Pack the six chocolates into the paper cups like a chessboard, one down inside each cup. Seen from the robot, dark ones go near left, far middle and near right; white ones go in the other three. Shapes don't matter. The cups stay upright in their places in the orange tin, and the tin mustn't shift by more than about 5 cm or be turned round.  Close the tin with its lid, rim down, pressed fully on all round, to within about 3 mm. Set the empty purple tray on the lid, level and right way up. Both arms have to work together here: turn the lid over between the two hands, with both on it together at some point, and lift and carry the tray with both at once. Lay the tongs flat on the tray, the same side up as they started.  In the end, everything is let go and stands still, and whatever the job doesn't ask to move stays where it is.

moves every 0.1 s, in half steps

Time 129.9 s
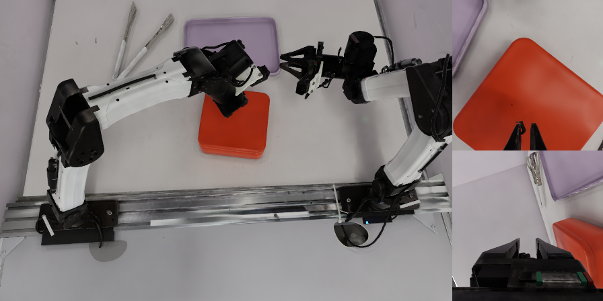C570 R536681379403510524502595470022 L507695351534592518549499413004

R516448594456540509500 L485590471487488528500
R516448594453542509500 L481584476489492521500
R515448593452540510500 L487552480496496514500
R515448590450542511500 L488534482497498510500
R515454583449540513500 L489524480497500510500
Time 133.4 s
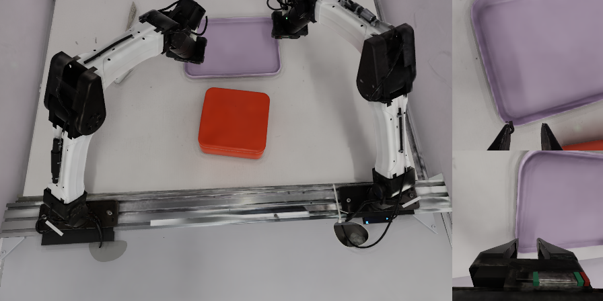C570 R540706420481592535402485485026 L476702397517589542597492478024

R514536502490526485500 L460482608520462484500
R505518503497514490500 L462496594516466488500
R499506508504508492500 L467504577511472491500
R494506512505506493500 L472504565511476494500
R493510511505504493500 L483490552511484494500
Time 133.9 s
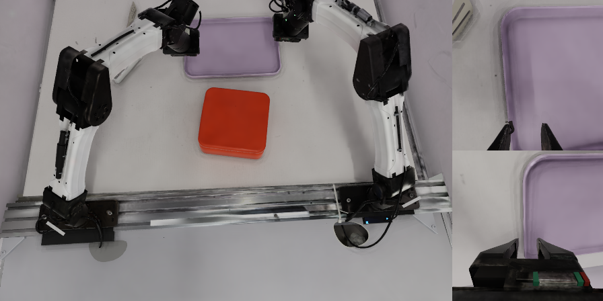C570 R542709419487594532401488493026 L471710407511589545599490494024

R493510511503504495500 L483482549511486494505
R496508508 L483476549513488494505
R499502506 L481478550513486494500
R504498505 L479482547512488496500
R501496504 L479484545510488497500
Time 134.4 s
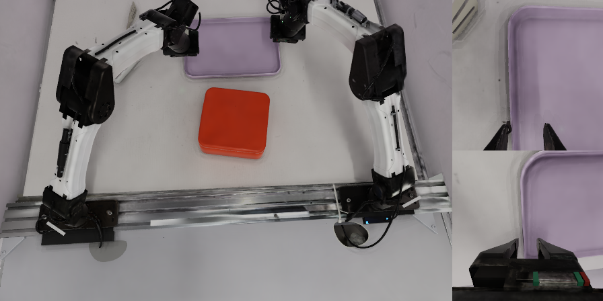C570 R541710420490594533401491494026 L470713409510589545599490498029

R500494503 L481484543510490497500
R500496503 L482480545512490496500
L484476544512490496500
L485472542512490496500
L487468541512492496500
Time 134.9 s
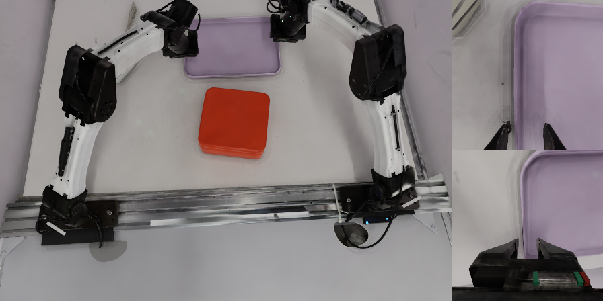C570 R541710420489594533401491494026 L469716410508589544599490501029

L487466538512494496500
L487464536512494496500
L487466536512494496500
L489466534512494496500
L489468531510496497500
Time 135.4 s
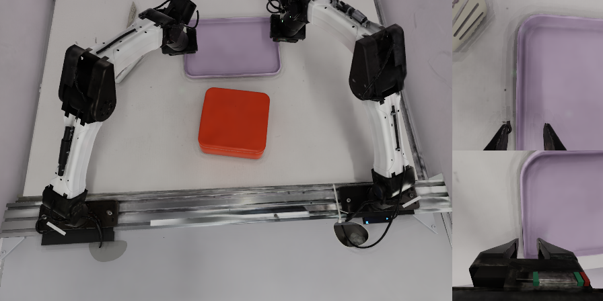C570 R541710420489594533401491494026 L468714413509588547599489503029

L492478522509496498500
L497488510
hold
L505500496
L503500495
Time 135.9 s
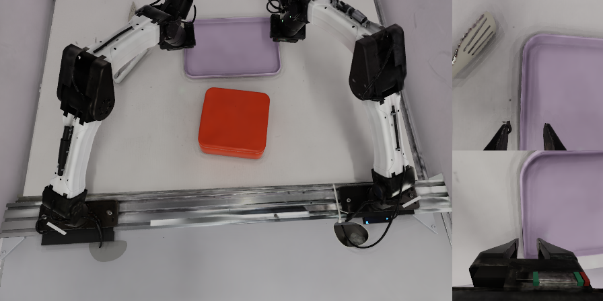C570 R541710420489594533401491494026 L466712415508586550599488504029

L503500495
L503500495
L503502495
L502502496
L500502497
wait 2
R500518500 L500520497
R501536502 L500538497
R503552500 L500552497
R503564498 L502558499498502501500
R502552499 L502544503
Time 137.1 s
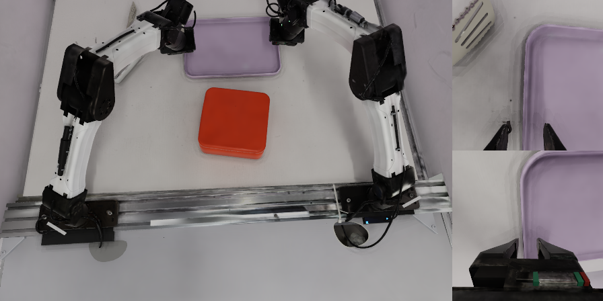C570 R541714420489593534401490494026 L466716415508586550599488504029

R500538500 L504536502
R502526499 L503528500
R503522498 L502522499
R503522495 L500522497
R504522492 L500522497
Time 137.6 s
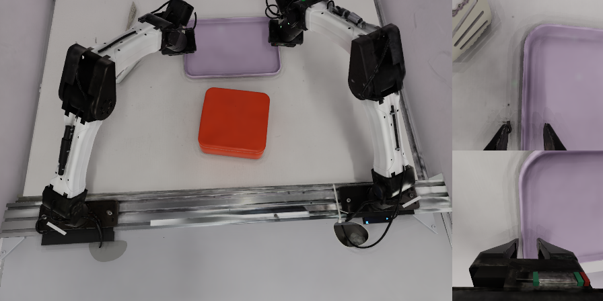C570 R541716421488593535401489494026 L467718416509586550599488504029

R504522492 L500522497
R503520495 L500516497
R503512498 L502506499
L503496500502502499493
R500496500 L503494500502502499493
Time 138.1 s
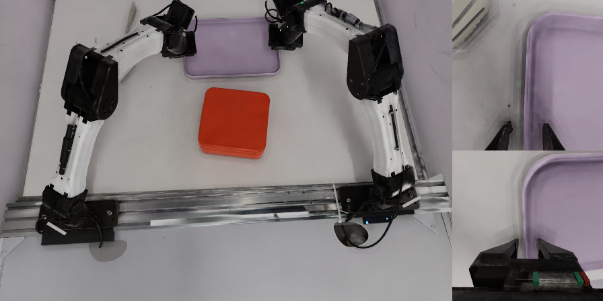C570 R541719420489594533401491494026 L466721415508587549599489504025

R498494501 L502494499502502499495
R500494500 L502494499
R500494500 L502494499
R500494500 L502492499
R500494500503500500474 L502492499500500500477
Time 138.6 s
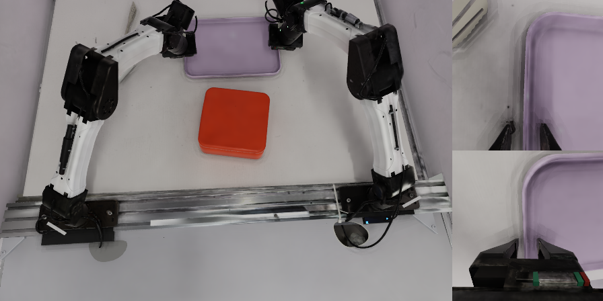C570 R541719420489594533401491494020 L466721415508587549599489504016

R500496500502500499474 L502494499500500500477
R498494501503500500487 L502492499500500500490
R498492501 L503494498499500498496
R498492501 L503494498499500498495
R498492501 L503494498499500498495
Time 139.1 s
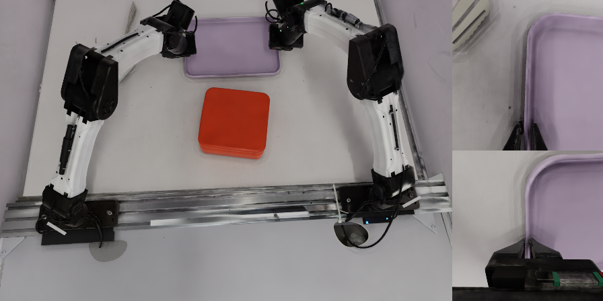C570 R542719420490594533401491494005 L466721415507587550599489504005

R498494501 L502494499
R498494501 L502494499
R500476503 L502476499
R500456503 L502458499
R500434503 L500434500
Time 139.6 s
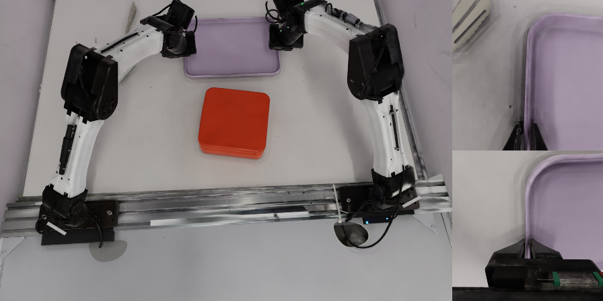C570 R542719419490594533401491495005 L466721415507587548599490504005

R499410506 L501414502
R500392510 L502396506
R501380514506500501496 L502384509506500498495
R501378512506500501496 L500380510508500497495
R503380510506502501496 L499382508506500498495
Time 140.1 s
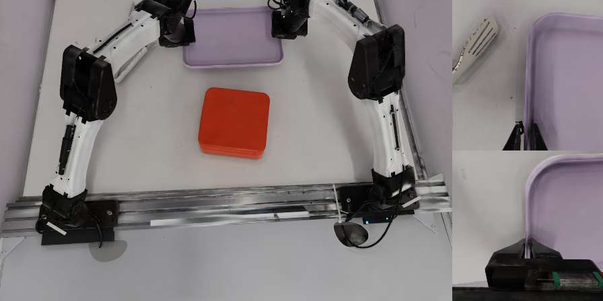C570 R542705420490594531401492494005 L466707416507588547599489505005

R501410507506502501496 L498412504
R500446503 L497444502
R500478500 L498476497
R500486500 L499484498
R498484504 L498484501
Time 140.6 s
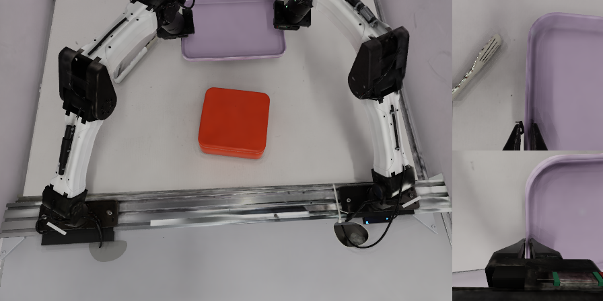C570 R542698421490594532401492494005 L467700416507587548599489505005

R499484506 L497482502
R498484507 L497482505
R498486507 L498484504
R498488507 L498486504
R498494507 L498492504
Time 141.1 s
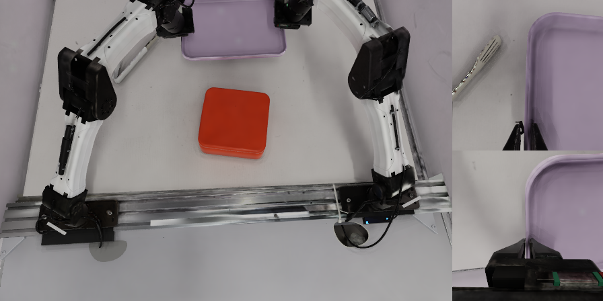C570 R543696420490594532401492494005 L467699416508587548599488505005

R498496507 L498494504
R498498507 L500494503
R498498507 L501494502
R497498505 L501496502
R497500505 L500496503
R497500505
R498500504
R498500504
R498500504
R498500504
R498502504
hold
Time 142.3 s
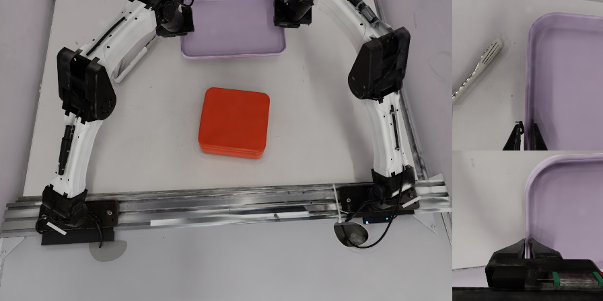C570 R542696421490594533401491494005 L466698416508587549599489505005

hold
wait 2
R496482485504500502496 L503480488503502498495
R495462471508500504496 L507458477509502495495
R497466444507502505496 L507462454506504495495
R504466425507504502496 L514466440507506492495
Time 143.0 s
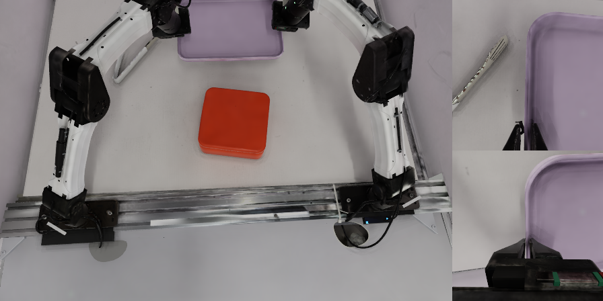C570 R540695417487593534401488494005 L464695412507587550599490503005

R511474417506506501496 L520478435507506492495
R513486416503506498496 L523496436507504492495
R513496416502506496496 L523510436505504493495
R513502413500508497496 L522516434502504493495
R512502409500508497496 L524516433503504495495
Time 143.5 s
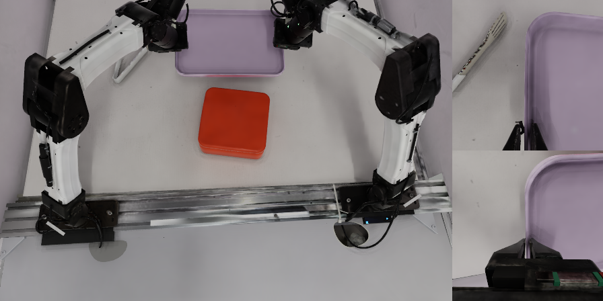C570 R540694400487593535401487497005 L464693398509586550599490499005

R514500408500508497496 L525512432503504495495
R514498408502508496496 L525512432503504495495
R514500408500508497496 L524514430503504495495
R512502406499508496496 L524516430502504493495
R512504406499506496496 L523518429501502494495
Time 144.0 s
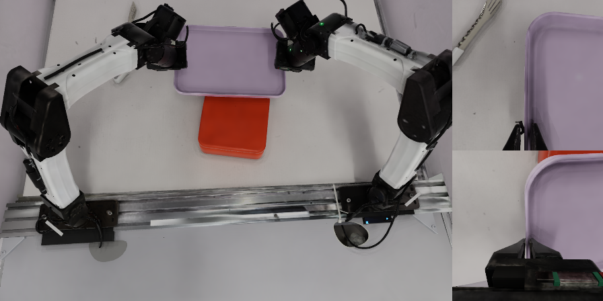C570 R541694384488592536401486501005 L465693384511586550599490495005

R512506406499508496496 L524518430501504494495
R513508403498508497496 L524520427
R513508403498508497496 L526522426501502494495
R513510403498506497496 L524522425501502494495
R513510403498506497496 L524522427501502494495
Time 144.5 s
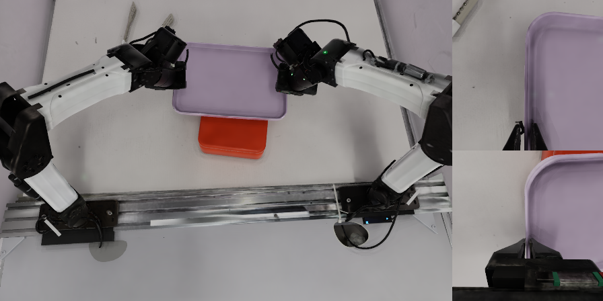C570 R541695366489593536401486505005 L465693370513586549599490492005

R511510404498508497496 L524522427501502494495
R511512404498508497496 L524524427501502494495
R513512403496508495496 L525526429501504494495
R515526409495506494496 L525542432499502496495
R518538417494506492496 L523556439498502497495
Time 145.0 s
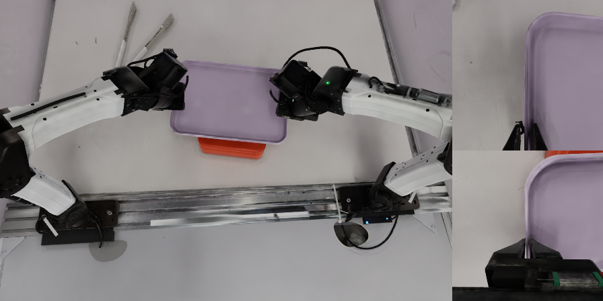C570 R541696350490593536401486509005 L465694356514586548599491488005

R520552441495504491496 L522570457496500498495
R520558461495504491496 L519578472
R518544481498502491496 L517560489
R518530491501500492496 L518548496
R516520495501500492496 L516538500
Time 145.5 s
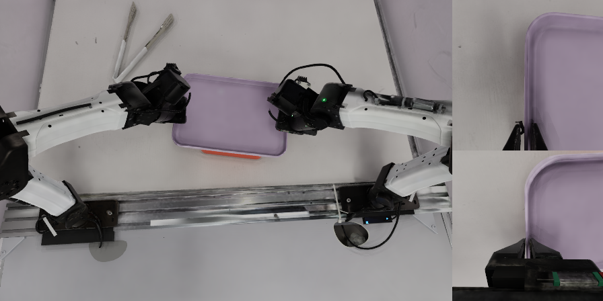C570 R542702344491593534401486510006 L466700351515587547599491487005

R516518495501500492496 L516536500
R516518495500500490496 L516536498
R518518494500500490496 L516536498
R515514493498500491496 L514532499
R511510494499500493496 L509522498
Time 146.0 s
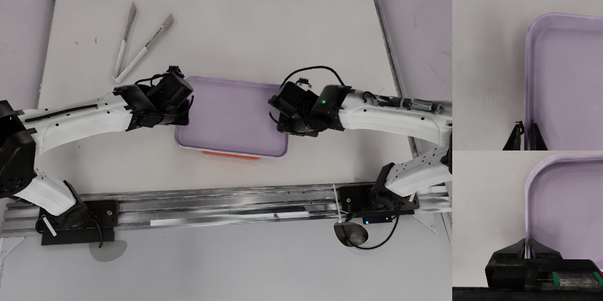C570 R544703344493594534401489511006 L468704351515587547599490487005

R505504496499498496520 L504512499498498501519
R500502497500498497520 L500506497498498501519
R500502497499498498517 L498502497498498501517
R512506493497496492500 L488500501
R517508492495496491500 L482500504498496504500
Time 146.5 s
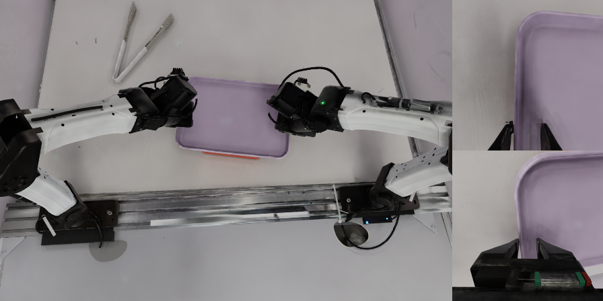C570 R542703344491593536402486512024 L470705351517586547598488487024

R515508493495496491500 L484500502
R510484497499498496500 L491472502501500502500
R503458500501498502500 L497444502505500496500
R505438506 L491428507506500495500
R508422514505498506500 L487412516508502494500
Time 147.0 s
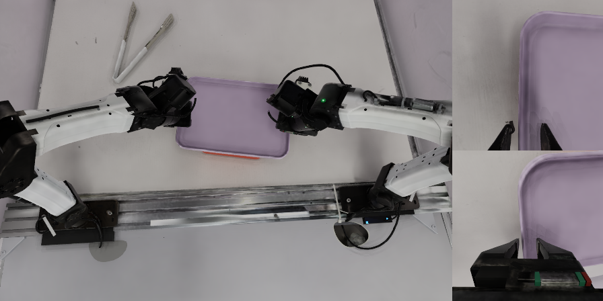C570 R542700344492593535401488511024 L469701350517587547598488487024

R524424517504498505500 L475422530508508497500
R538434519 L462444543504512502500
R551448523 L457472555501518507500
R557456524 L458486563501522507500
R559466523499496498500 L465492569501526507505
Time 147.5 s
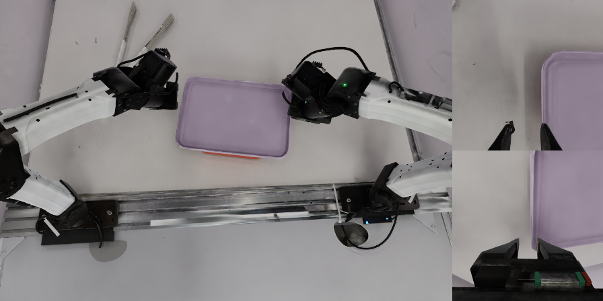C570 R550691349493593537402488513024 L461695359517586547598489484024

R559472523498494497500 L469500570502528509505
R556478519496492498500 L473504572502530509505
R556484519495492497500 L476502575502532506500
R539486510496492501500 L476496580504532505500
R518486501497492502500 L475496581505530503500
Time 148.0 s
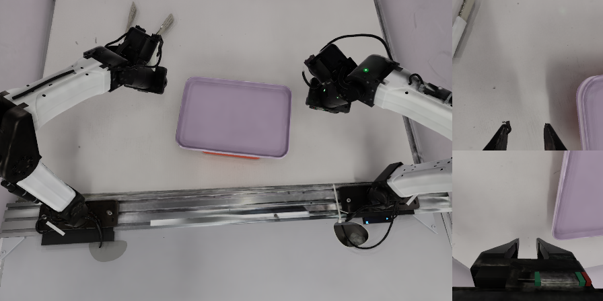C570 R560689354497594535401492514024 L452698373517589543596494474030

R503488495498492504500 L474496579507530505500
R498488494498494504500 L472498578505530506500
R498488497499494506500 L474496579505530506505
R498488497499496506500 L471498579504530505505
R496488498501496504500 L469500573502530506500
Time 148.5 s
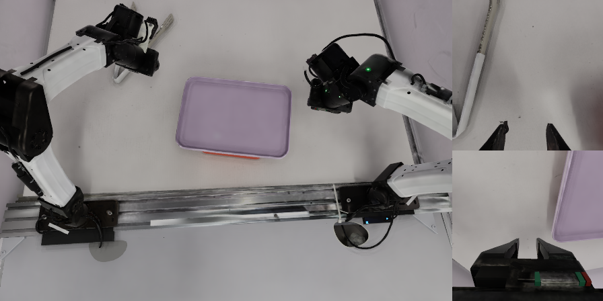C570 R560689353496594534401491511024 L445700388518589542593498463034

R498490501 L465502569501530507500
R500492503 L465504569499530508500
R500496503 L465504566498530507500
L466514557495528507500
L469522542492524506500
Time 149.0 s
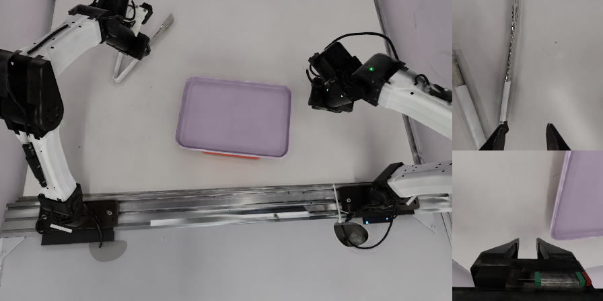C570 R560688353494594534401490510024 L437703402519590539588502452034

L475526530489522506500
L488518514492518503500
L492512509494516502505
L492510506496512501505
L491510512496512501500
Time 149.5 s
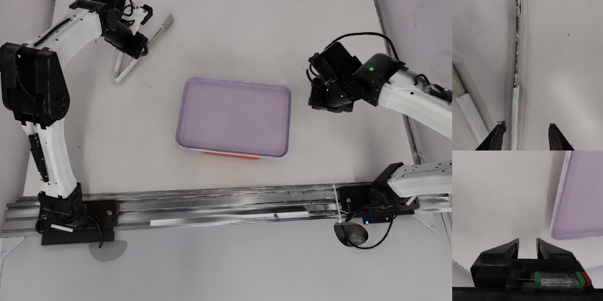C570 R560688353494594534401490510024 L434707405518593533584503446039

L488512514494510499500
L490512513494510499500
L490508510494508499500
L492506509496508498500
L492506509496508498500
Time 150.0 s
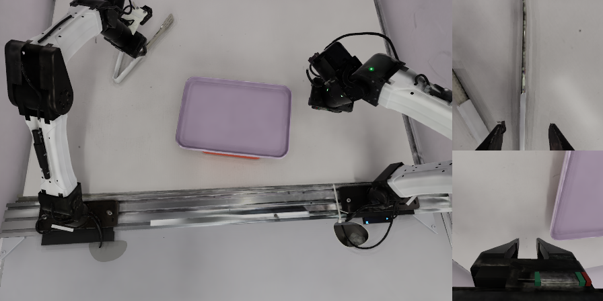C570 R560688353494594534401490510024 L432711407518594530583502444039

L495502507498508497500
L497500505499506498500
L500496503
L501494502
L501494502
